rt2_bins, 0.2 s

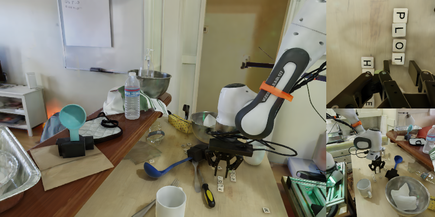R 363 -103 20, -1 0 -100, 100 1 -1, 35. Camera 416 598 514, 24 -91 -34, -96 -27 4

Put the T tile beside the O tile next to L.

0 128 128 132 128 128 133 152
